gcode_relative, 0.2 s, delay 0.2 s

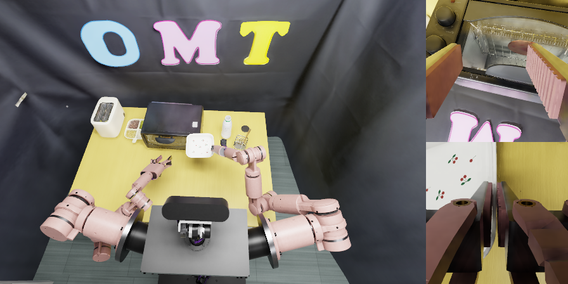R 437 -41 260, 56 32 -76, 4 -93 -37, 4. L 403 221 190, 79 -21 -57, 11 97 -22, 50. Camera -145 -34 1276, 52 0 -85, 3 -100 2

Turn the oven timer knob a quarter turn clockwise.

T1 G91 G1 X43.2 Y23.5 Z-3.4 A0.1 B0.1 C-0.8 S0.0
T2 G91 G1 X0.0 Y0.0 Z0.0 A0.0 B0.0 C0.0 S52.2
